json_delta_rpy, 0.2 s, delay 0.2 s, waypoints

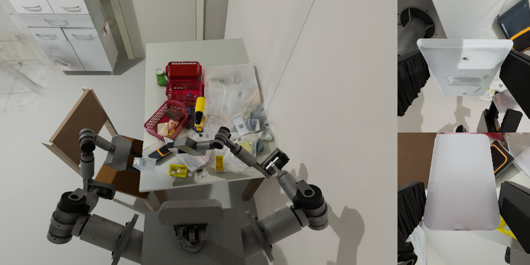R 417 85 181, 30 70 -65, -3 -67 -74, 67. L 334 267 195, -5 -50 -87, 100 -10 0, 69. Camera -148 -11 1242, 53 -3 -85, -4 -100 1

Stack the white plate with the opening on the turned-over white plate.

{"right": {"position": {"x": -20.4, "y": 30.1, "z": -29.4}, "rotation": {"roll": -8.8, "pitch": -10.2, "yaw": 17.5}, "grip": 0.38}, "left": {"position": {"x": 0.1, "y": -0.2, "z": 0.1}, "rotation": {"roll": 0.2, "pitch": 0.0, "yaw": 0.6}, "grip": 0.39}}
